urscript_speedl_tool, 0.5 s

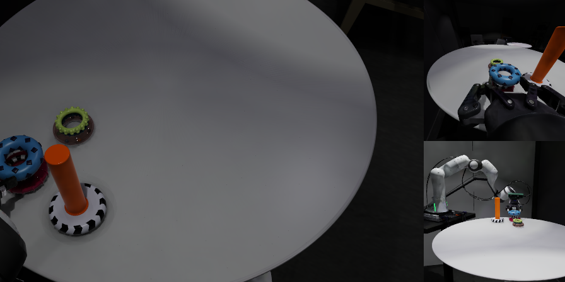R -395 869 570, 68 27 68, 71 -3 -70, 78. Camera 938, -1 81 58, 100 1 0

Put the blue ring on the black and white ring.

speedl(in_tool([-0.023, 0.001, 0.006, 0.00, 0.00, 0.00]), a=5)
rq_move(0)
